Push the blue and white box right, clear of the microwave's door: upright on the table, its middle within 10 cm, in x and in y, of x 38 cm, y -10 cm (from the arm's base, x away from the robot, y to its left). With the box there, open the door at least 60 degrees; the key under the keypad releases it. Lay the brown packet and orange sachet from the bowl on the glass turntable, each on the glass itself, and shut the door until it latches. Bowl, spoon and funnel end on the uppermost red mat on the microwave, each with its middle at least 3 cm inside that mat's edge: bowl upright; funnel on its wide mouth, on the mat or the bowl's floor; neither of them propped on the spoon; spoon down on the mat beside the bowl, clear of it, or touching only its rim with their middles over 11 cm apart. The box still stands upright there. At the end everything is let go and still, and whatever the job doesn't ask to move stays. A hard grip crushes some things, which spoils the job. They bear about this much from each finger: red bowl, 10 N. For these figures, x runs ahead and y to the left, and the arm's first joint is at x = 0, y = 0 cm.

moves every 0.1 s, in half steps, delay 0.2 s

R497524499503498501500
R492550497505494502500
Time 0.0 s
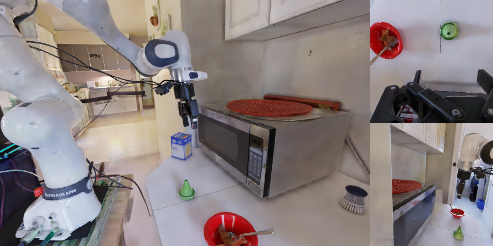C516 R506553406512598486467517593088e396445368

R488592497510488502500
R484624494514484503500
R479646492518482505500
R475654493520482507500
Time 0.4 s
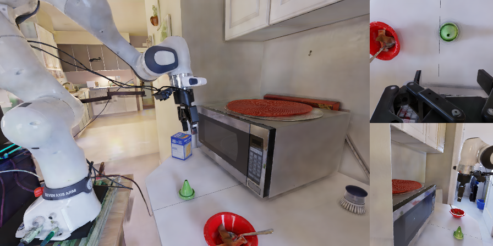C516 R505562405512599489463515592088e400444369

R477654497520482507500
R478650499519480505500
R483624501517484504500
R487600501514486503500
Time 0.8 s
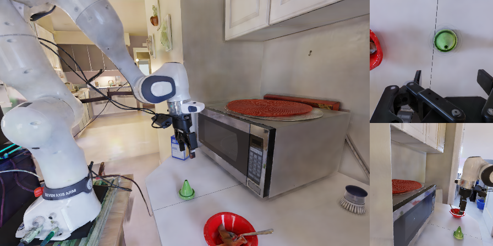C516 R501585403510599499455506589088e412444370

R496560502510492502500
R502530504506494499500
R504508505
R507498506
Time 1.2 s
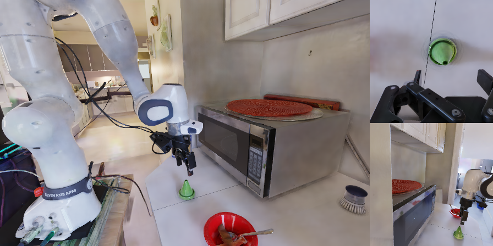C516 R499598403508600504451500587088e425445372

R506494504
R506496504
R505496502
R503496501
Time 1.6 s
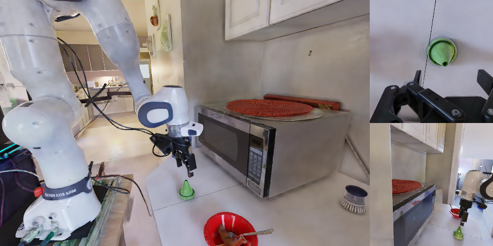C516 R499598403509599505450500587088e426446373

hold
hold
hold
R500528500500500500482
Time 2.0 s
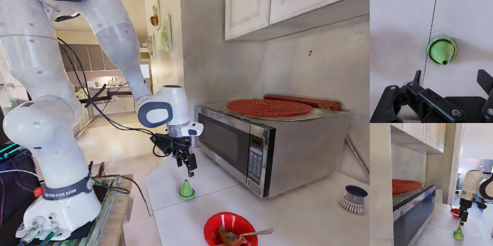C516 R499598403509599506450500586088e427446373

R500558500500500500482
R498588501498500501485
R496610500497500503495
R494608501
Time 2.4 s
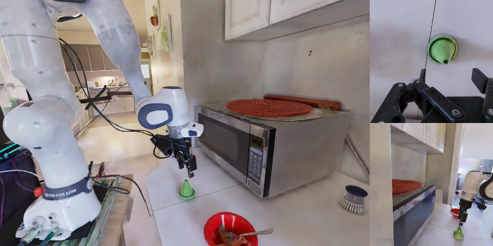C516 R500601403511599506449500586069e431447374

R498598505
R503568507499502503460
R504542509501502502460
R504524509501502502460
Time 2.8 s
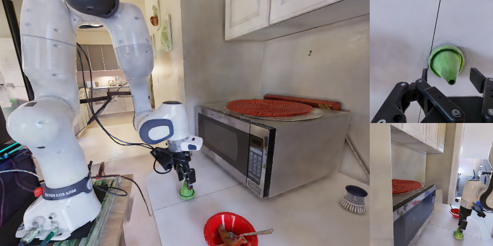C516 R499614402509599505449501586066e443452377

R501512508501502502460
R501508506501502502460
R498508505501502502460
R497508503501502502461
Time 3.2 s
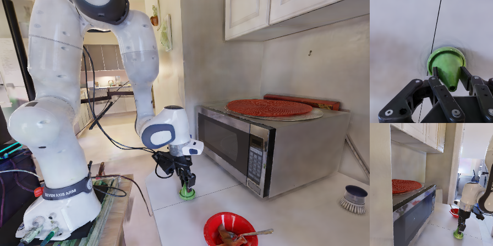C516 R500616403509599505449500586039e447454379

R496508502501502502461
R496508502
R496508502
R496508502
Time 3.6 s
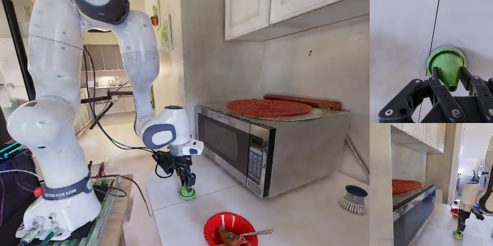C516 R500616403509599505450500586039e447454379

R496508502
R498478501
R499446503
R511402506
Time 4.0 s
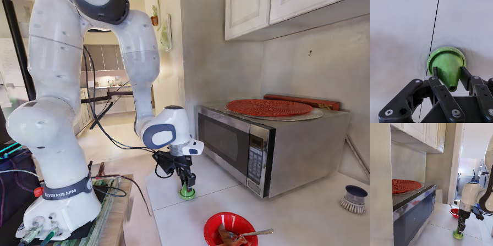C516 R500616403509599506450500587039e446454378

R527356506
R534346503
R529354501
R510398498
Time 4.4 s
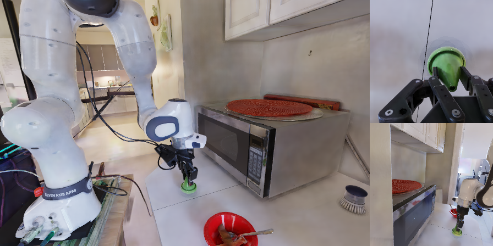C516 R504605406508600506451499587039e439450375

R494438496
R487468495
R485482496
R485486496
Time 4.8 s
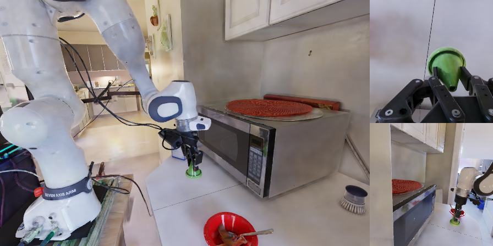C516 R507594406510599505451501587039e428446373

R485484496
R488484497
R489484496
R492488497
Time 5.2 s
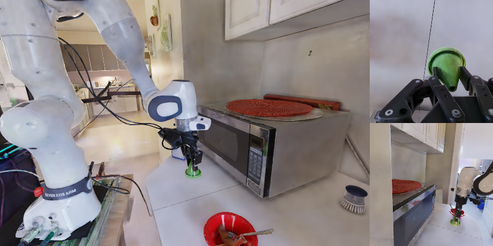C516 R506593406508600505450499587039e426446373

R495494498
hold
hold
R502504504
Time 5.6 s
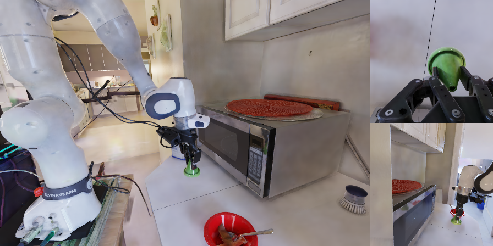C516 R505591405509599505450500586039e424445372

R502504504
R502504504
R502504504
R502504504
R503504503
R503504503
R503504503
R503502503
R505502502
R505500502
R505500502
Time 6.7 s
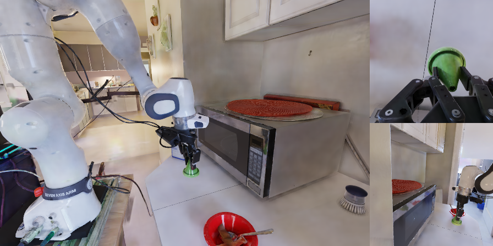C516 R505592405508600505449500586039e424445372

R505500502
R504500500
hold
R516470497499502498490
R528442494499504498490
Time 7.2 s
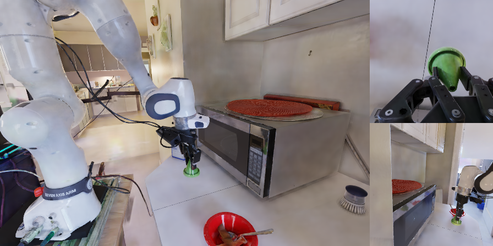C516 R505592406508599505450500586039e424445372

R545396489500506500490
R556358484498508501490
R561330480498510501490
R562320478498510501490
